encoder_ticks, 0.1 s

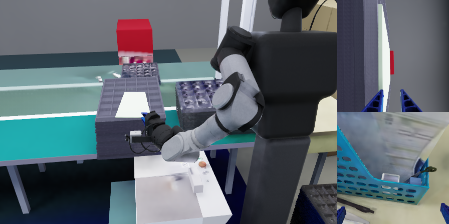R joints 1 -49 -14 -126 -50 61 -86, 444 -334 235, 79 19 -58, 26 -97 4, 103. L joints 70 21 17 -101 25 -55 -25, 62 535 247, 90 44 1, -1 -1 100, 21. Camera -939 559 813, 87 -11 -48, -13 -99 0
2056,1489,1894,613,1478,2739,1068,103,2841,2283,2241,902,2327,1424,1768,21

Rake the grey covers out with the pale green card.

2056,1489,1894,613,1478,2739,1068,103,2835,2281,2244,882,2331,1446,1776,22
